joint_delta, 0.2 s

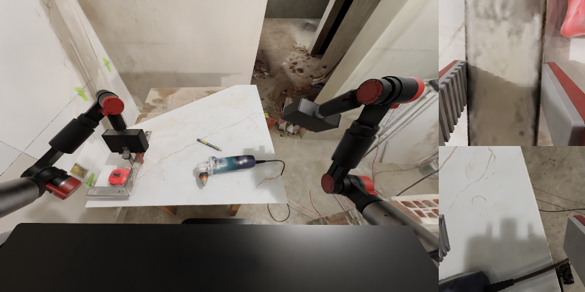R joints 146 -86 -89 -102 13 128 25, 521 -280 202, 49 13 -86, -23 -94 -27, 60. L joints -127 -70 130 -91 -51 119 135, 437 368 45, -27 -1 -96, -1 100 -1, 37. Torso joints 628. Base. Head 0 56. Camera 110 -2 643, 57 0 -82, 1 -100 1

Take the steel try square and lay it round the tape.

R500500500500500500500501 L504500502504504493503463 B500500500 E500500
